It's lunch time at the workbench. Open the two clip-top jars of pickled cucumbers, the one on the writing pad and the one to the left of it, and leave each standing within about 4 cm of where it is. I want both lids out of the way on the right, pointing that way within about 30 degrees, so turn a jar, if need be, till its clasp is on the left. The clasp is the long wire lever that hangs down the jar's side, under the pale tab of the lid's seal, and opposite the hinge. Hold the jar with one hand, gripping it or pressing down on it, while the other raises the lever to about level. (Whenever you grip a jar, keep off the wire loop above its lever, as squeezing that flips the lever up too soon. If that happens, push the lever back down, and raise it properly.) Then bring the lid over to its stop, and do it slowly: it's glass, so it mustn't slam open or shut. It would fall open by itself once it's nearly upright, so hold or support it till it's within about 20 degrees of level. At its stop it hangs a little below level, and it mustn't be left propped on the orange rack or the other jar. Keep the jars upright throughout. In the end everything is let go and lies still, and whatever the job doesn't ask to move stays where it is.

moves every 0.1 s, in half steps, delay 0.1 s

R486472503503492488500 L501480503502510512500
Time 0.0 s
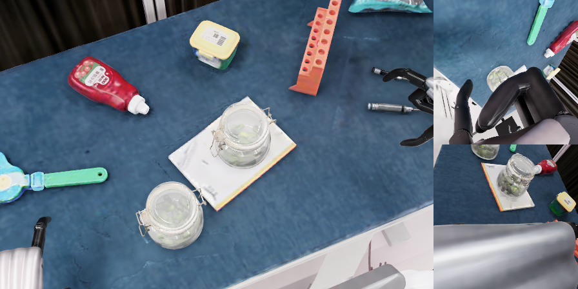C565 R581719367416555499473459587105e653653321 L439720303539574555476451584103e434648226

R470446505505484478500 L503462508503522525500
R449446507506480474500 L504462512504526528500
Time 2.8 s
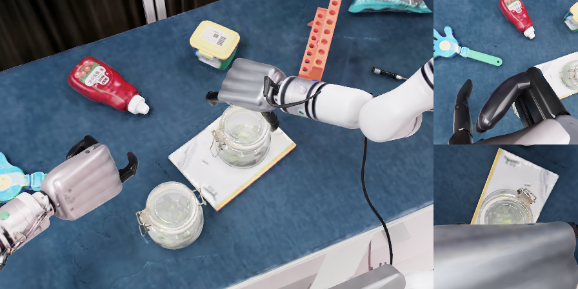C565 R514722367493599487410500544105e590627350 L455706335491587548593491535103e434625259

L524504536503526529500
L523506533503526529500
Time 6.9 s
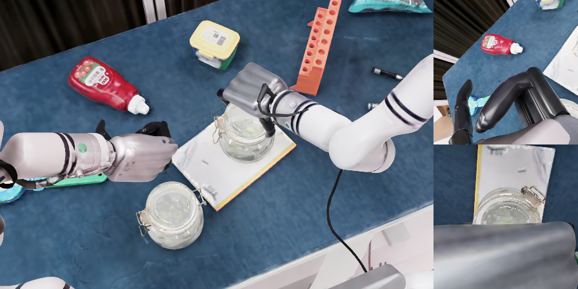C565 R517731370491599489427501569088e578636349 L469710350473572564588546485103e446615279

R493500506
R493504506
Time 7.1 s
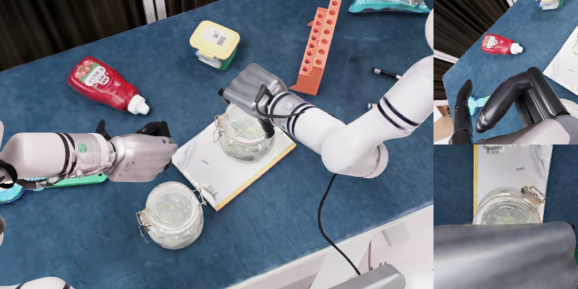C565 R517731370491599489430502571088e576637348 L469710350473572564588546485103e446615279

R495506507
R498504504
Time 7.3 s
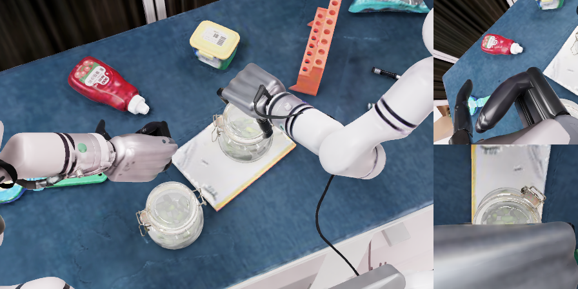C565 R516732371490599490430500571088e576637348 L469710350473572564588546485103e446615279

hold
R504502502
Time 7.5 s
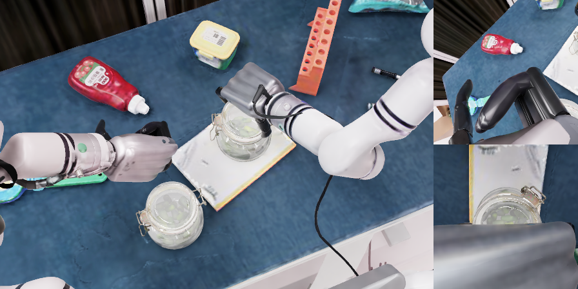C565 R516732371490599490430500571088e576638348 L469710350473572564588546485103e446615279

R504502502
R502502501
R502502501
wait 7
L524510516
L548518531
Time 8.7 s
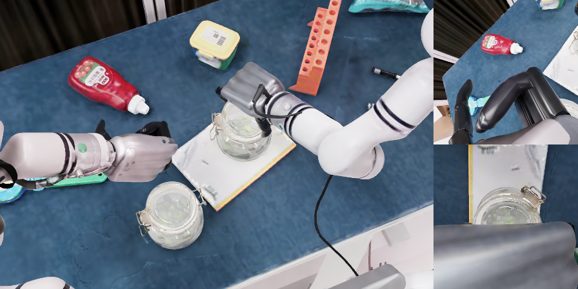C565 R516732372490599490430500572088e576638348 L469710351472572563587546485103e447616280

L561518534
L551530534
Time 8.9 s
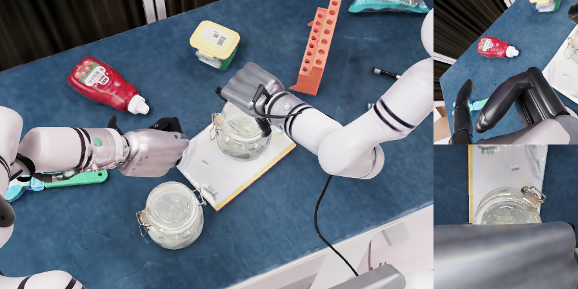C565 R516732372490599490430500572088e576638348 L474712354472572563587546485103e448617282

L543546533
L537552531
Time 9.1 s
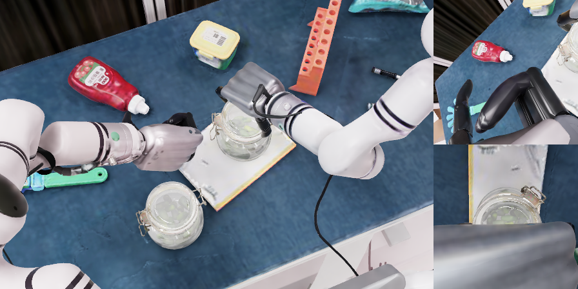C565 R516732372490599490430500572088e576638348 L479716357472572563587546485103e450619286

L531556524
L525562519
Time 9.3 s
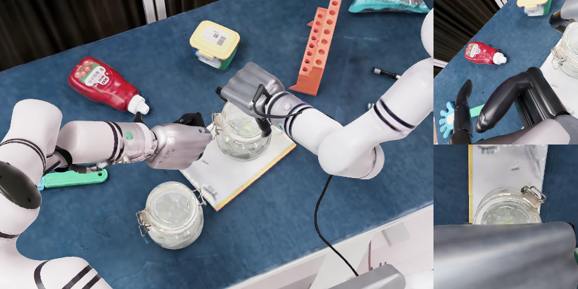C565 R516732372490599490430500572088e576638348 L482721360472572564587546485103e451624289

L520564515
L515566511
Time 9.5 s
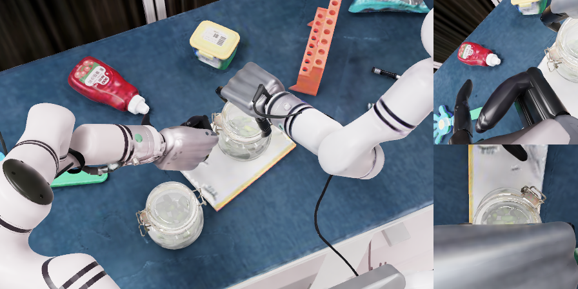C565 R516732372490599490430500572088e576638348 L484728362473572564587546485103e452630292

L512570507
L512570503
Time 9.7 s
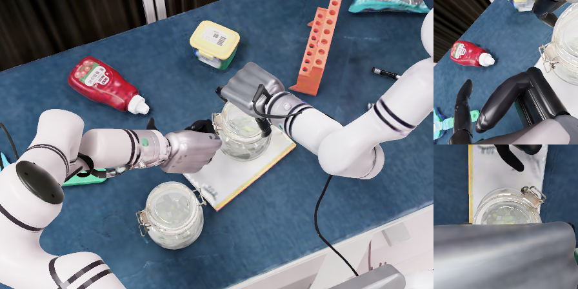C565 R516732372490599490430500572088e576638348 L486735363473572564587546485103e453636294

L515556517
L515546530
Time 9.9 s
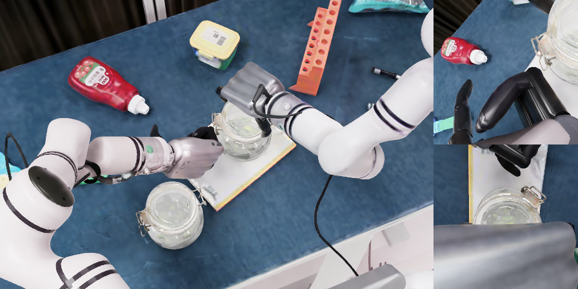C565 R516732372490599490430500572088e576638348 L486741364472572564587546485103e454642295

L512526538
L511514537
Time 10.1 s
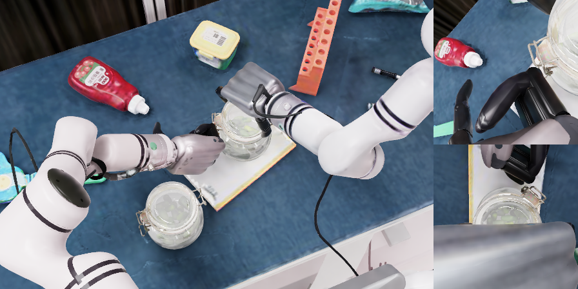C565 R516732372490599490430500572088e576638348 L487745368472572563588546486103e457648297

L507498531
L506490518
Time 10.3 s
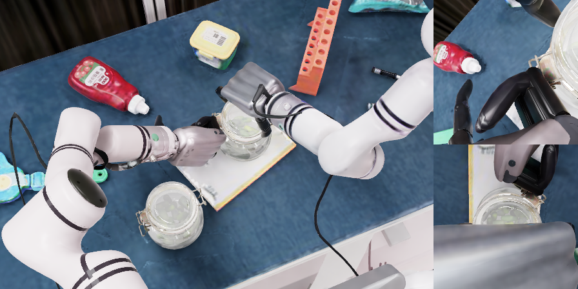C565 R516732372490599490430500572088e576638348 L488746372472572563588546486103e460651299

L501480507
L499474502
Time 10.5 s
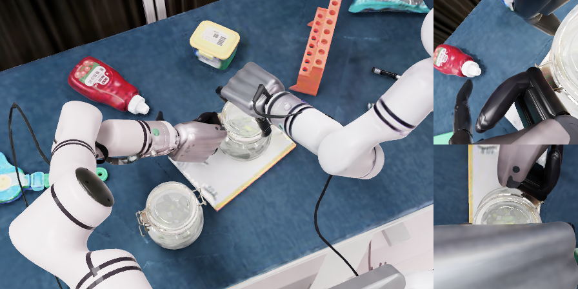C565 R516732372490599490430500572088e576638348 L488745374473572563588546485103e461651299

L489474500
L480474502
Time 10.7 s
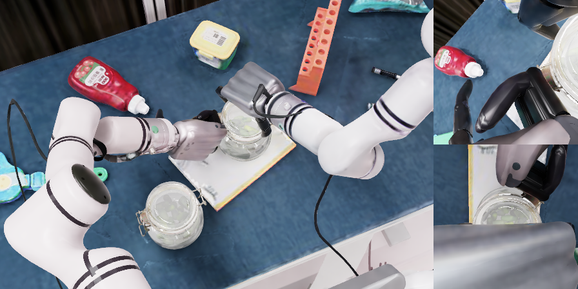C565 R516732372490599490430500572088e576638348 L488742373473572563588546485103e460649299

L477478499
L476480496
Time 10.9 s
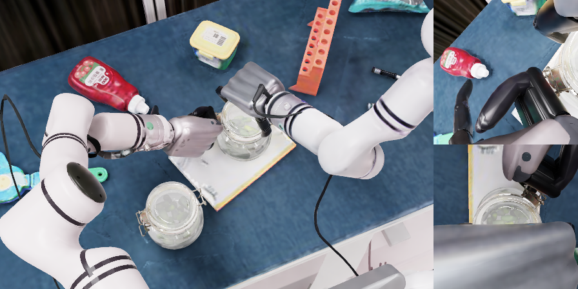C565 R516732372490599490430500572088e576638348 L486739374473572564588546485103e460647299

L480480496
L483478499
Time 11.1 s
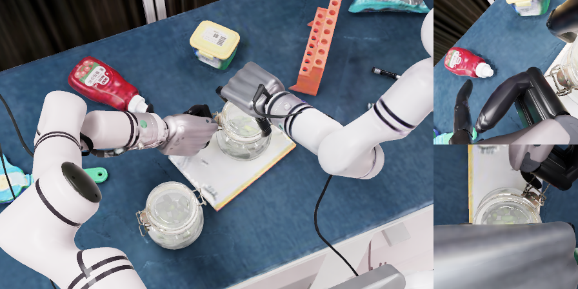C565 R516732372490599490430500572088e576638348 L483737373473572564588546485103e459646298

L489482500
L494486498
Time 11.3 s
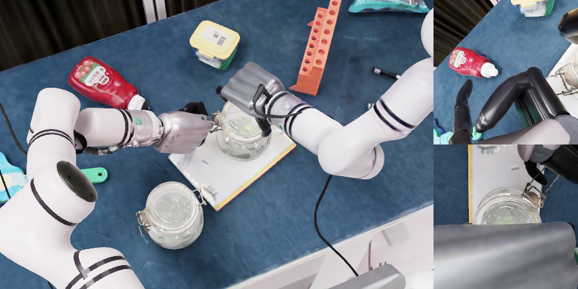C565 R516732372490599490430500572088e576638348 L482735373473572564588546486103e458644298

L502494479
L505498467
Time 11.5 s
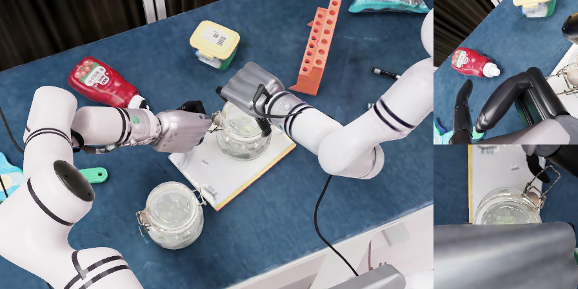C565 R516732372490599490430500572088e576638348 L481734372473572564587546485103e457643298

L502498475
L498494484
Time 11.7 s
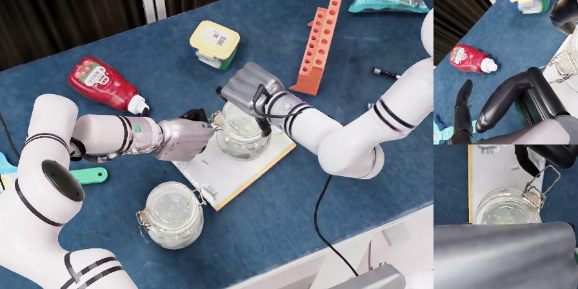C565 R516732372490599490430500572088e576638348 L482734369473572564587546484103e455640296

L501494483
L501496483
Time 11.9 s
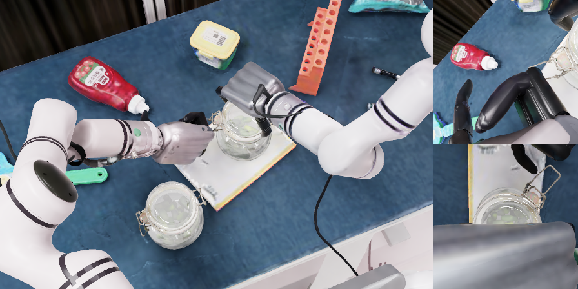C565 R516732372490599490430500572088e576638348 L482734367473572564587546485103e454638295

L499496487
L499496487
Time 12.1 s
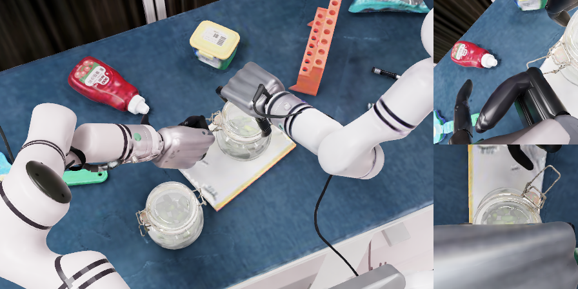C565 R516732372490599490430500572088e576638348 L483734365473572564587546485103e453637294

L501496487
L501496487
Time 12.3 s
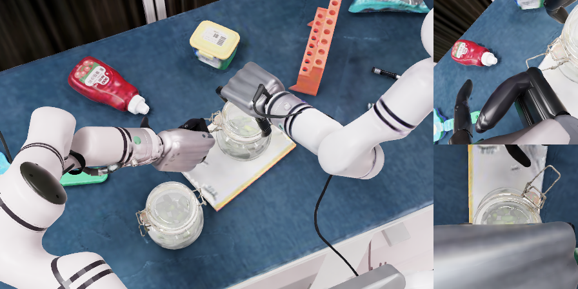C565 R516732372490599490430500572088e576638348 L483733364473572564587546485103e452635294

L499496491
hold
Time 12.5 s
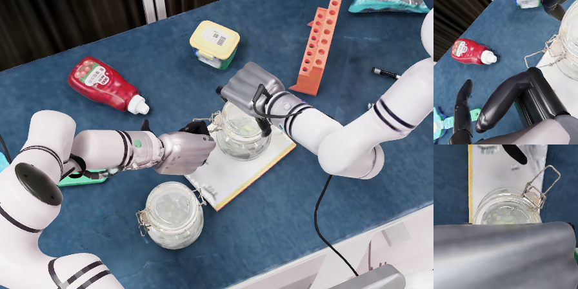C565 R516732372490599490430500572088e576638348 L483733362473572564587546485103e452634293

hold
hold
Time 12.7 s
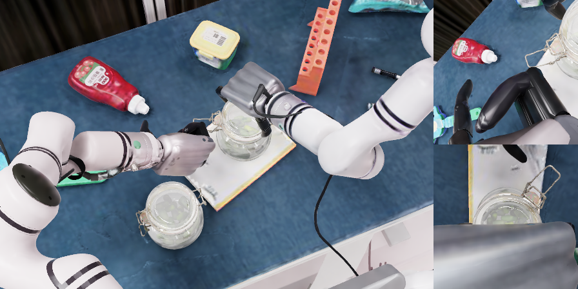C565 R516732372490599490430500572088e576638348 L483733362473572563587546485103e452634293

hold
R503498499499500508500 L507482503499504497500
R505494498498500516500 L515464506497508497500
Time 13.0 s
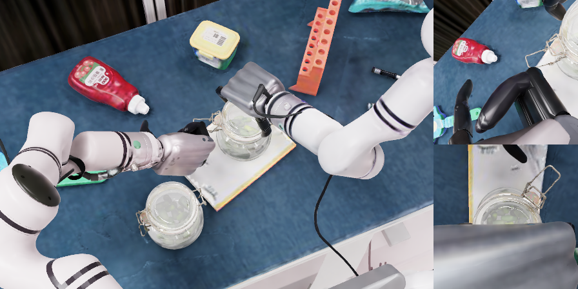C565 R516732372489599490430499572088e577638349 L483732362473573563588546485103e452634293

R509488499497500527500 L523458512498510499500
R508484501498500536500 L530464512496508498500
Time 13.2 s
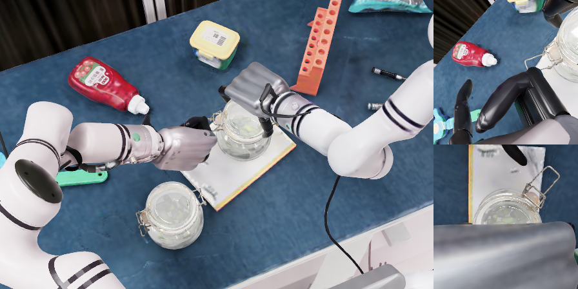C565 R516731371481598489431495572088e581640350 L485728363476574563588544482103e453632293

R511482505499500539500 L532470516496508498500
R513482505499500539500 L535472519496510498500
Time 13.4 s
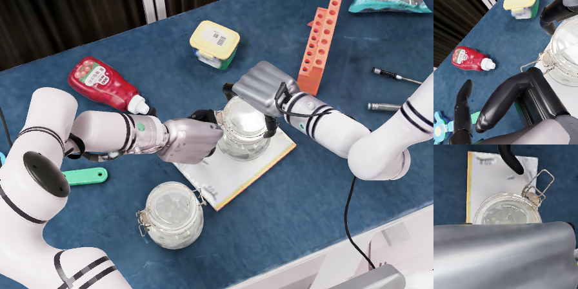C565 R517730371472595488431489572088e586643351 L487726364477575563588543480103e454630294

R516482504499500539500 L540478519496510498500
R517484505499500539500 L541482521496510498500
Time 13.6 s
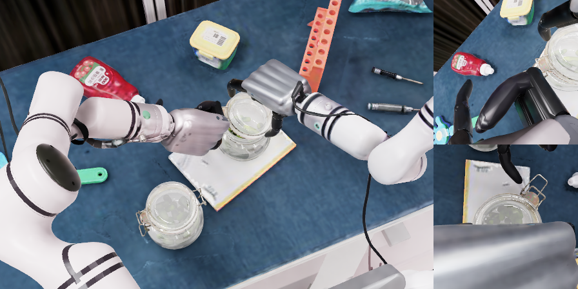C565 R518728371455588486434478572088e595648352 L491722367480576562587542477103e458630297

R517486505499500539500 L538486523496510498500
R519486506499500539500 L540488523496510498500
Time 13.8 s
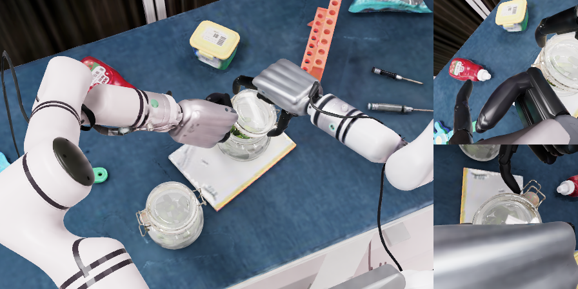C565 R520727371443581485438470572088e602653352 L495720370482576562587542474103e461631299

R519488506499500539500 L540492523494508498500
R519490506500500537500 L539492527495508496500
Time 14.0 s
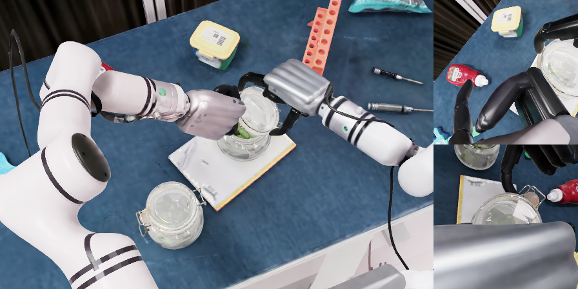C565 R522725371432571484443462573088e607658350 L498718373484578561587540471103e464634302

R512494503502500520520 L527496513498508499500
R504498502502500505520 L515500500
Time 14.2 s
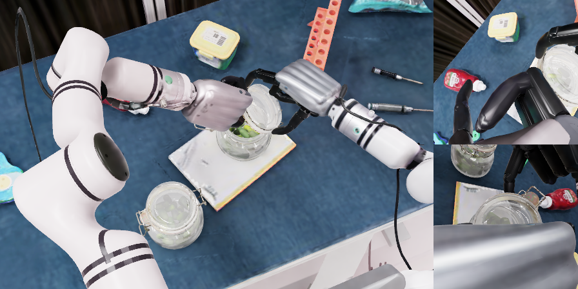C565 R523725372424563483448457573089e611663348 L501718375486578561586539469103e467637304

R498498499502500501509 L506500496
R497492503504500502505
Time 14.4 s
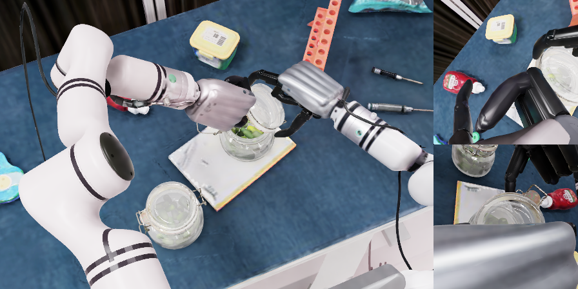C565 R524726372424563483448457574095e612664348 L502718375487578561586539468103e468638304

R497490503
R496488505
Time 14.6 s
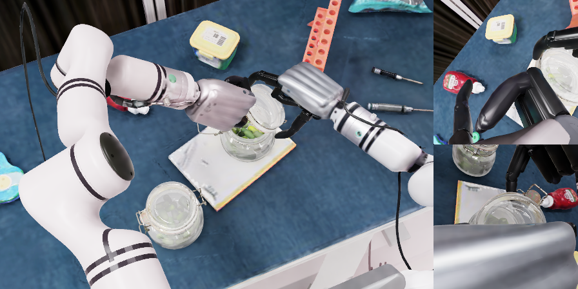C565 R524726371424563483448456573095e612664347 L502718375487578561586539468103e468638304

R497492503
R516476504 L509494499
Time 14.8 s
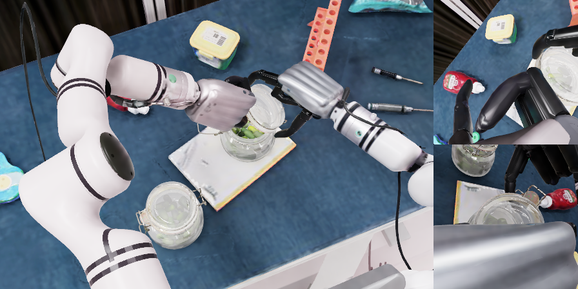C565 R524725372424563484448456573095e612664348 L502718375487578561586540467103e468638304

R533462505 L514486502
R530450521 L516482504
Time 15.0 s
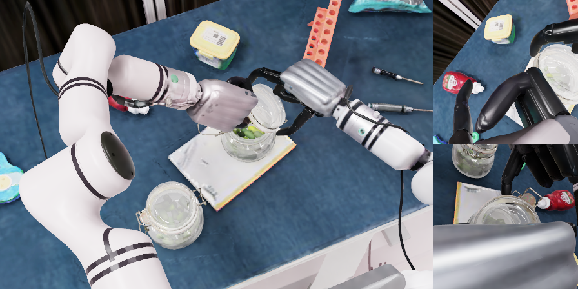C565 R526722372423562484448455573096e613661348 L503717375487579560586539467103e469637304

R518442534502502501500 L517482505
R507454529 L513486505
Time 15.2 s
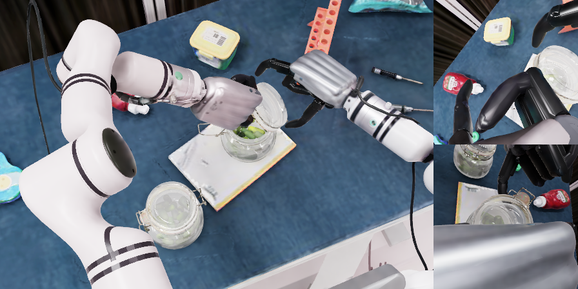C565 R528717374423562484449455573096e616656349 L505716375487579560586540467103e469635304

R493460532504500502500 L516486504
R481458540504500502500 L518486503
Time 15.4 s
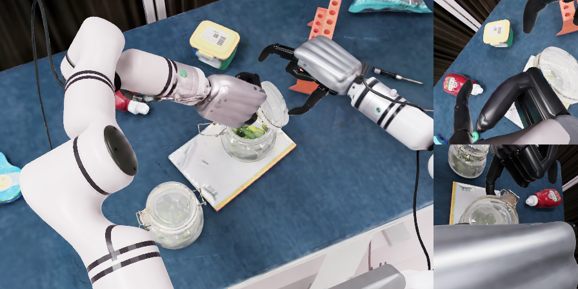C565 R529713377423562485449454573096e617652349 L506715375487579560586540467103e470634304

R484464532 L516486504
R501488513 L515488506
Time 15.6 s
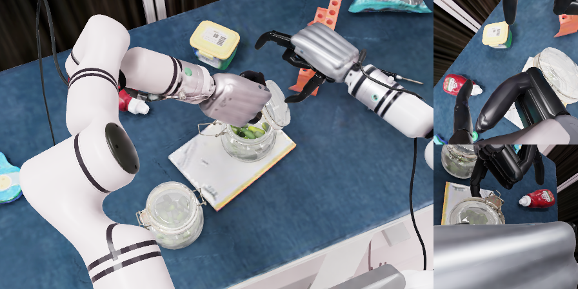C565 R527709381422562487450453572096e616649350 L508713375487579560586540467103e470632304

R516504504 L517490505
R523510503 L522488505
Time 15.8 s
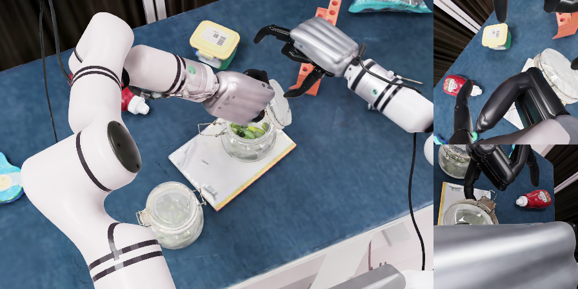C565 R527708382422561486450452572096e616648350 L510713375487579560586540467103e471631305

R525510502 L522490505
R525510502 L522492505
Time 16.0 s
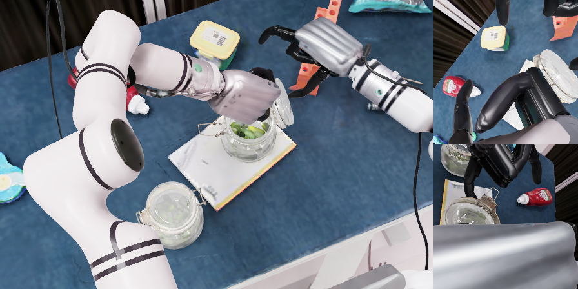C565 R530709382422561486450452572096e618648350 L512712375487579560586540467103e472630305

R526510505 L522492505
R524514504 L487490490501498498500
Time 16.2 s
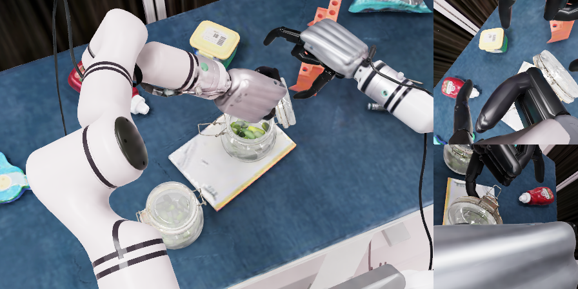C565 R532710383422561486450452572096e619648349 L514711376487579560586540467103e473629305

R523514503 L453490474503496499500
R522514500 L430492466502492501500
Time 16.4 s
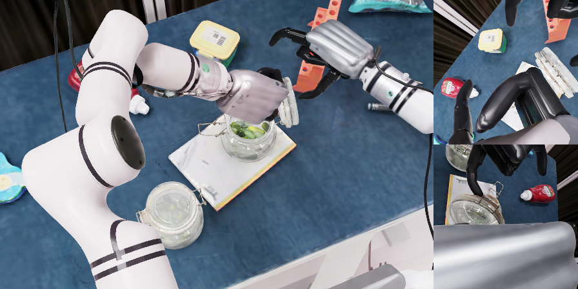C565 R534711383422562486450452572096e620649349 L513710374488578561586539467103e471627304

R513510499 L456494481
R514512502 L457496480503494499500
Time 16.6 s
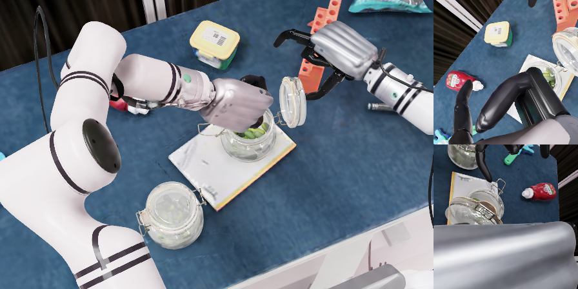C565 R536712383422562487450452572096e621649348 L507709370487578561586539469103e466624301

R517516501 L449494468506492500500
R523522501 L434494461506488500500
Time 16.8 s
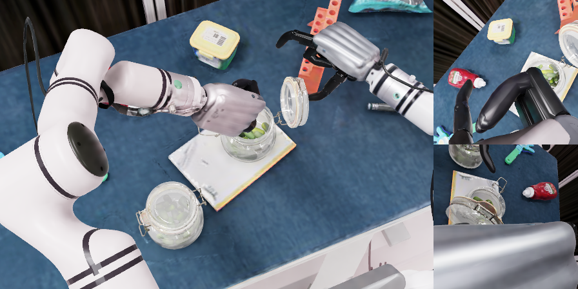C565 R538713384422562487450452572096e622650348 L503709367486577562587540470103e463621298

R513514499 L458492480504492500500
R512514498 L458496476503490499500
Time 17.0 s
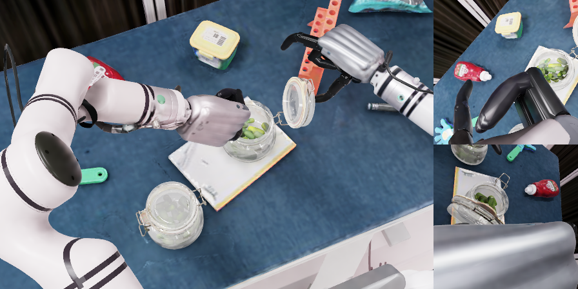C565 R540715384423562487450452572096e623651347 L497709364484576563588540474103e459618294

R513516499 L452494465504490500500
R520524500 L438496457504488500500
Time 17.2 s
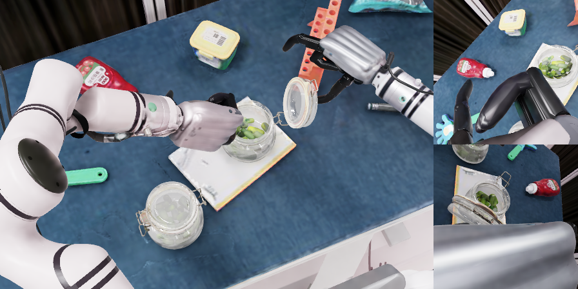C565 R541716384422562487450452572096e623652347 L494708361483575564588540476103e456617291

R512516498 L461494475504492500500
R512516498 L462498471504492502500
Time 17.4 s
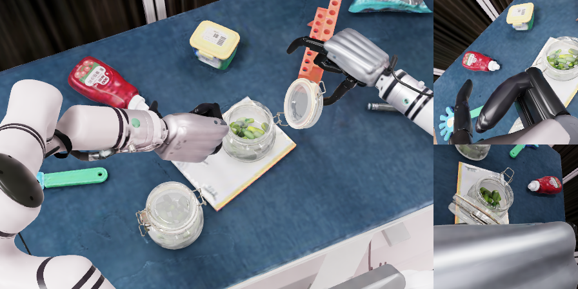C565 R543718384423562487450453572096e624654347 L489708357481574564589541480103e453615286

R512520498 L454496459506490500500
R517526501 L440498451504486500500
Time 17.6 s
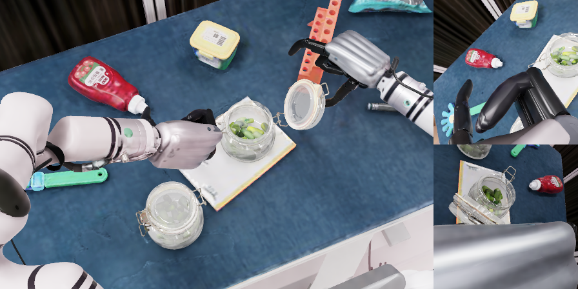C565 R544720384422562487450452572096e624655346 L485707353480573566589541482103e450613283

R509516499 L461498473503490499500
R507518499 L467500471504492500500
